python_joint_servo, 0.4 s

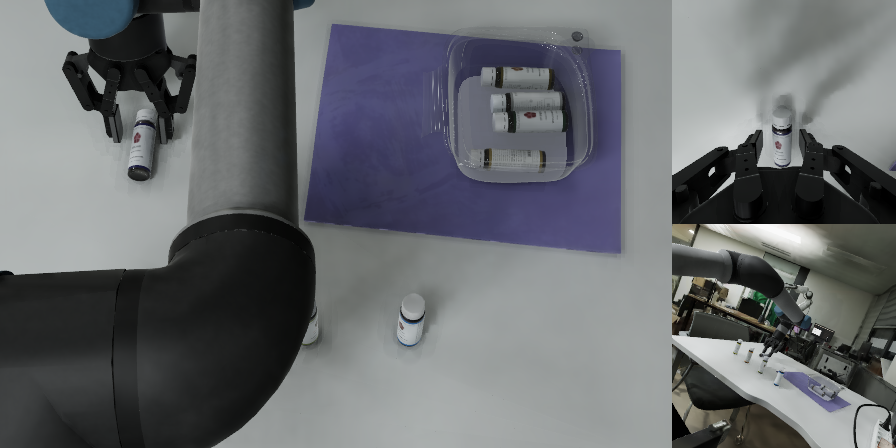R joints -177 -21 32 -84 -89 4, 793 179 31, -31 0 -95, -3 -100 0, 41. Camera 150 -34 1007, 48 0 -88, 1 -100 0
arm.servo_j([-3.091, -0.358, 0.559, -1.460, -1.551, 0.074])
arm.gripper.move(0.041)

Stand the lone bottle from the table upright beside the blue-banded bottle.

arm.servo_j([-3.094, -0.357, 0.565, -1.467, -1.548, 0.075])
arm.gripper.move(0.042)
